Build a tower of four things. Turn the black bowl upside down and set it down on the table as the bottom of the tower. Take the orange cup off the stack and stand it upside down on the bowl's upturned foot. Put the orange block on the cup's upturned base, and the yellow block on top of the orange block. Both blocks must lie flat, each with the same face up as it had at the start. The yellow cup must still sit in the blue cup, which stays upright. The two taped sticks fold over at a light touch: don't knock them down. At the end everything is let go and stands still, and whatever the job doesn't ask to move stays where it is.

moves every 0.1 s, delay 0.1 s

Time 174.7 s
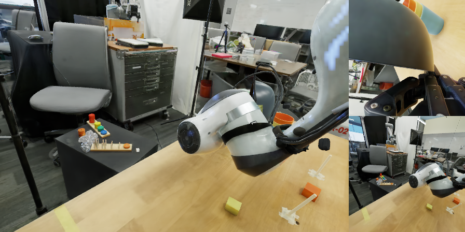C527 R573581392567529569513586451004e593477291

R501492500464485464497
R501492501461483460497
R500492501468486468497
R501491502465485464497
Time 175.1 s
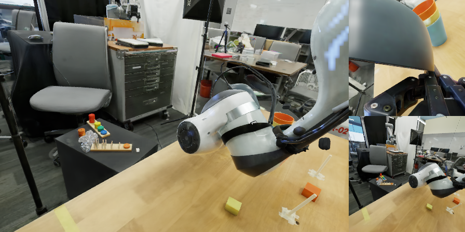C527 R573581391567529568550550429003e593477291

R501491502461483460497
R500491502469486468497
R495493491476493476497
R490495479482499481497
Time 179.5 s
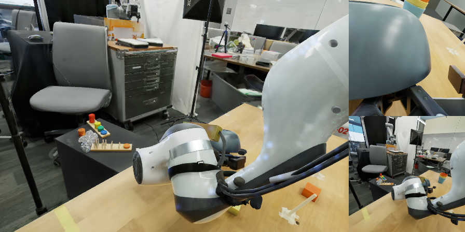C527 R562595369582526550557464426058e583501286

R487517494511505517500
R487517494512505518500
R488516495511505517500
R489515495511505517500
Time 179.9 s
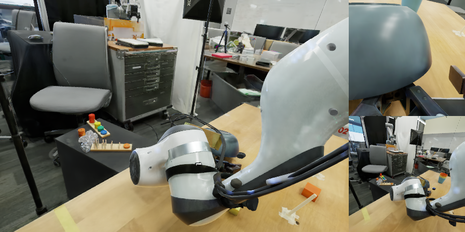C527 R559600367580533550558479421059e583502286

R485513492509505516500
R481510489507505515500
R476506485504504513500
R473502484502503511500
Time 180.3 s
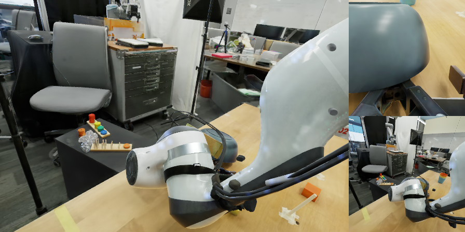C527 R555605364577540549556492418059e583502286

R478500488502502508500
R479499489502502507500
R481500490502502507500
R482500490502502506500
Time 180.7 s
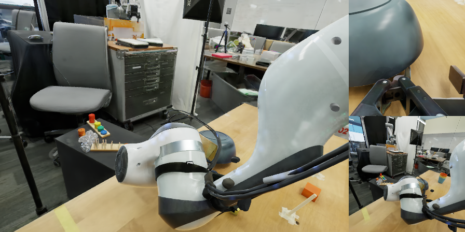C527 R548605360575546548556495417059e582502284

R485499492502502506500
R487499493502501505500
R488498494502501505500
R488499494502501504500
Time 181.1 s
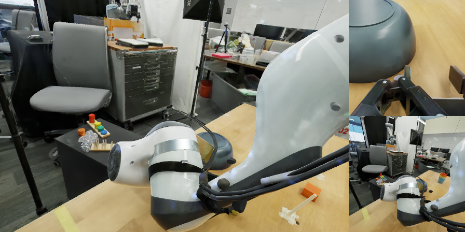C527 R545605358574549547555496417059e582503284

R488499494502502505500
R488499493502502505500
R490499494502502504500
R492499496502501503500
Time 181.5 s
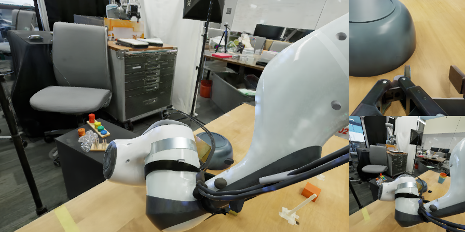C527 R542605356573551546555497417059e581503283

R495499497502501503500
R496500498502501502500
R497499498502501502500
R497499498502501502500
R497499498502501502500
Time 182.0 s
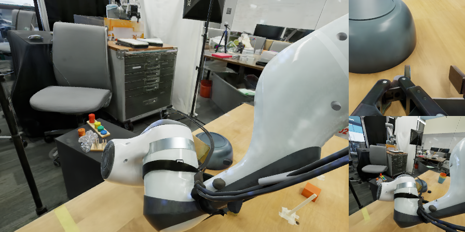C527 R541605356573551546555497416059e581503283

R498499499
hold
hold
R500498501
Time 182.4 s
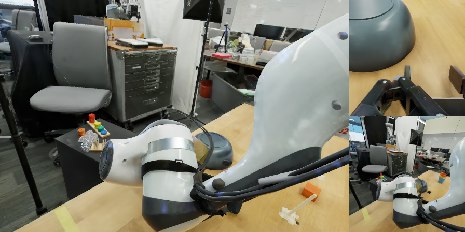C527 R540605355572552546554499416059e581503283

R500498501
R500498501
R500498501
R500498501
R500498501
R500498501
R501488499505503503500
R502477498509506505500
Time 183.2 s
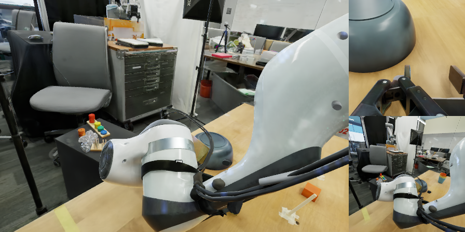C527 R540605355572552546554500416059e581503283

R504464495514509508500
R507454492516512510500
R513451491518513511500
R517453492519514511500
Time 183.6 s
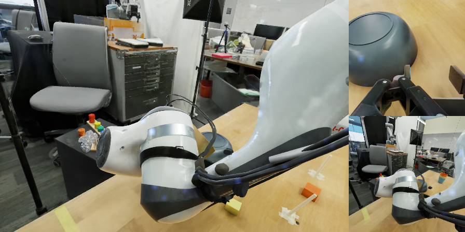C527 R539597356571552548546518413059e582496282

R525463496519513511500
R531474502520512511500
R536484508521511511500
R537490513521510512500
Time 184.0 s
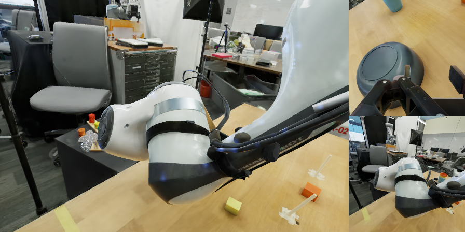C527 R542585357571550550531541414059e584485282

R536491516522509512500
R535491517522509512500
R534490517522508512500
R533489516522508513500
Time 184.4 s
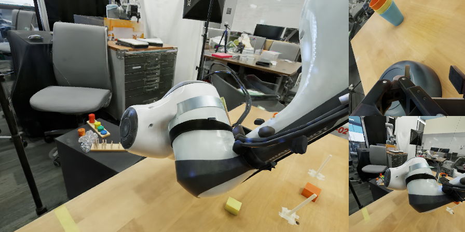C527 R550583362570547554516563424059e586478282

R532489516522508513500
R532488516522508513500
R532489517522508512500
R532489517522508512500
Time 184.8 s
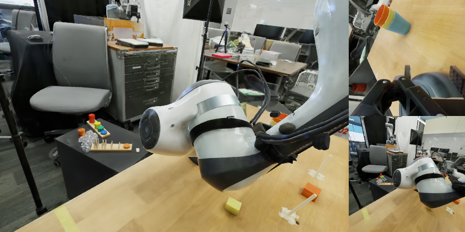C527 R558581368570542558500580440059e588473282

R531490516522507513500
R530491516522507513500
R530491515522506514500
R530491515522506514500
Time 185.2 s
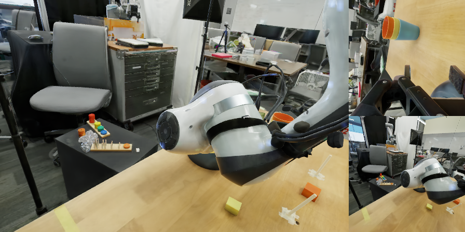C527 R565578374570538561485591461059e590471283

R531492515522505515528
R531493515521504515528
R531494514521504515526
R531494513521503516517
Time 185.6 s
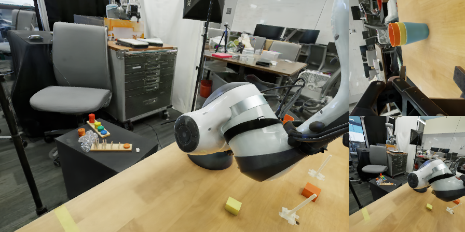C527 R573577380568533565469594485074e591469283

R531495513521503516509
R531495513521502516500
R531496513520502516500
R530496513520502516500
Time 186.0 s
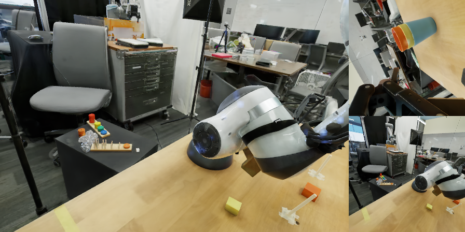C527 R581577385565529570453588507087e593467284

R530496513520502517500
R530496513520503517500
R530496513520503517500
R530496513520502516500
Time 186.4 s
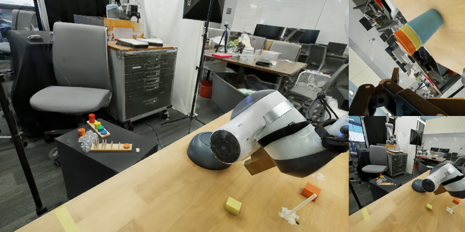C527 R589577391563524574439575527087e594466284

R529497514520502516500
R530498514520502516500
R529499515520502516500
R529501516520502516500
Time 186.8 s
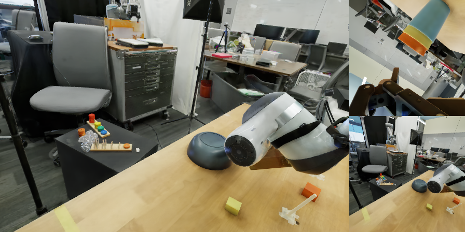C527 R597575395561518577429555544087e594466285

R528503517520503515500
R528505518520503515500
R520505514514502511500
R517506516513501510500
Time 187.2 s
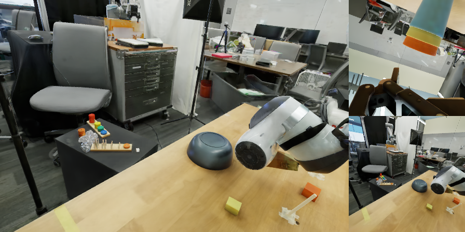C527 R604575399561512578423532555087e594468287

R514506517512501509500
R514506518512501509500
R512505516509501506500
R511505515507501505500
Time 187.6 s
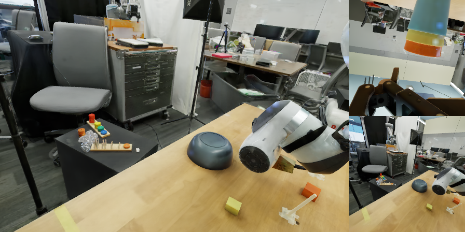C527 R608576402561509579421516559087e594471288

R510505515507501505500
R509505515507501505500
R510505515507501505500
R510505515507501504500
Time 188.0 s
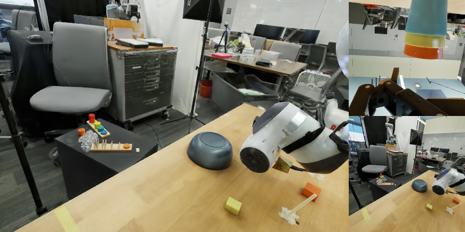C527 R609576404561508579421506561087e593473289

R510505513505501503500
R508504511504500501500
R506503509
R505502507
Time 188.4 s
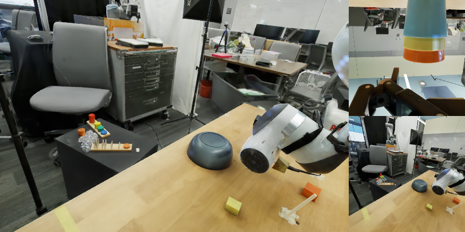C527 R611577406561506579421500561087e593475290

R505501507
R505500507
R504501506
R503501504
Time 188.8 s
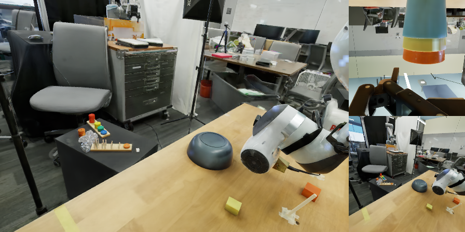C527 R611577407561505579421499561087e593476291

R501501502
hold
hold
hold
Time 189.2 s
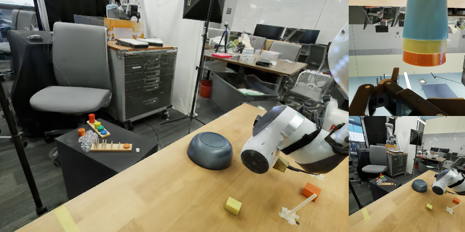C527 R612578408561505579421500561087e593477291

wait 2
R506502509501500499500
R512504519502500498500
R517505526502501498500
R520507528
R514507522
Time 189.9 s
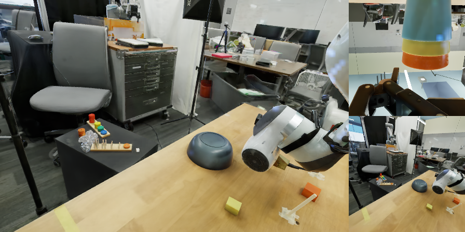C527 R615578412562502579421500562087e594479293

R511506520
R507505517
R506504515
R505504513
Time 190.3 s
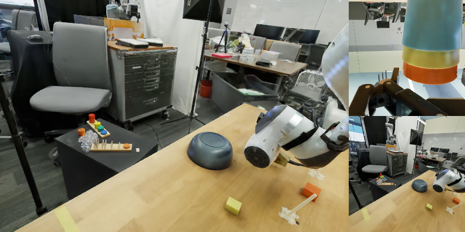C527 R620579418562501578422499562087e596482296

R504504510
R504504509
R505504508
R506504508
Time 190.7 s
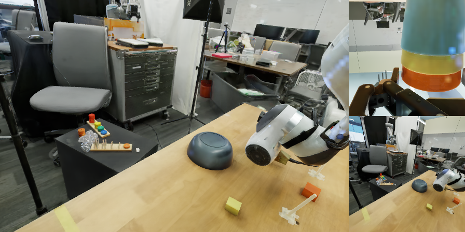C527 R621579420562501578422499562087e597483298

R507504508
R505503507
R503503506e506500506
R500503504e506499505
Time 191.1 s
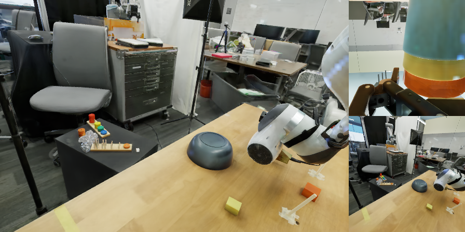C527 R624579422562501578422500562087e597484299

R499504502
R499504501
R498503500
R499502500
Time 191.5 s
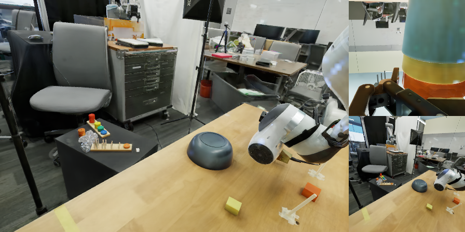C527 R624579423562501579421500562087e598484299

hold
hold
hold
hold
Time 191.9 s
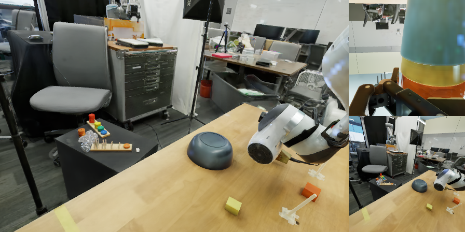C527 R623580423562502579421500562087e599484300

hold
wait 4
R500498499500500500460
R500498499500500500460
R500498499500500500460
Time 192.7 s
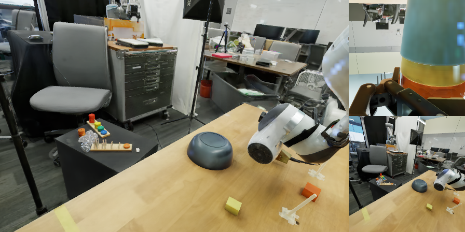C527 R623580423562502579421500562081e599484300

R500499499500500500460
R501499499500500500460
R501499499500500500460
hold
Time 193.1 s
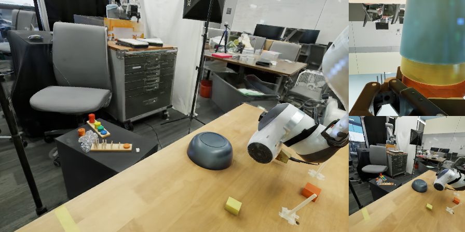C527 R623580423562502579421500562077e599484300

hold
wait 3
R500497499
R500495499
R500491500
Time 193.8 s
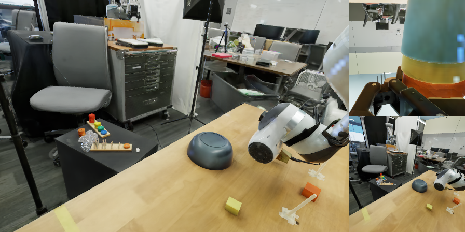C527 R624579423562502579421500562077e599483300

R500487500
R500483500
R500480499
R500476499
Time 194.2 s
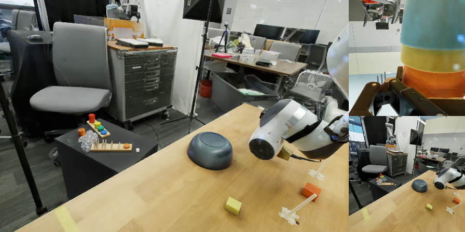C527 R623576423562502579421499562077e599480299

R500473499
R500469498
R500467498e507473492
R500464497e508471491
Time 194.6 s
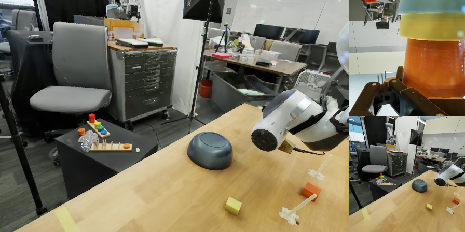C527 R623569423562502578422499562077e601475298

R500463497
R501473496
R501484496
R501494496
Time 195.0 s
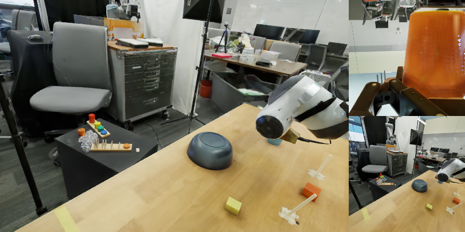C527 R623559424562502579421499562077e603468296

R500500497
R499502498
R498501499
R497500500
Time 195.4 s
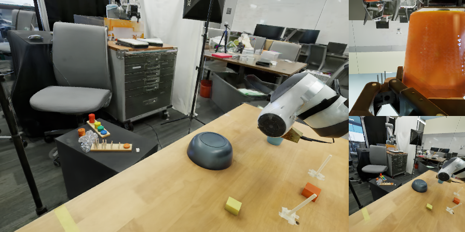C527 R624558423562503579421500562077e604466295

R497499501
R499499501
hold
hold
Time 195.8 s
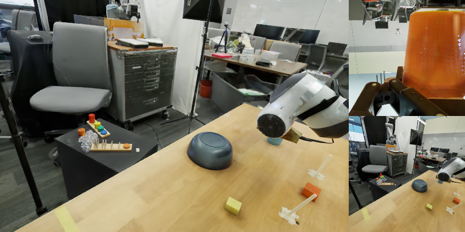C527 R623558422561503579421500561077e604466295

hold
hold
hold
hold
hold
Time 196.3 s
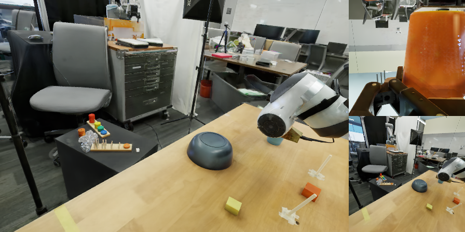C527 R624558422562502579421500562077e604466295

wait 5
R494501499496500496490
R489501496492499491490
R482501493487499485490
R478501491483499482490
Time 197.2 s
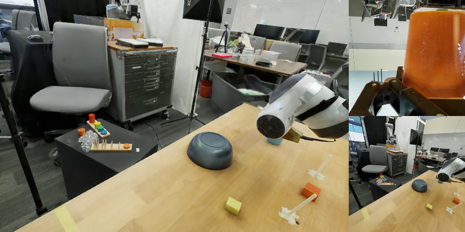C527 R622558422561502579421507561077e603466295

R476501489482499480490
R476501488481499480490
R477500488480499480490
R478500488480500479490
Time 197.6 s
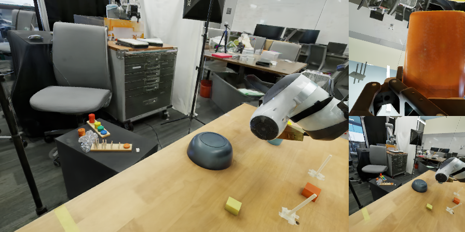C527 R614558420559503580423532555077e601466292

R478499488480500479490
R478499488480500479490
R478500487480500480490
R478500487480500480490
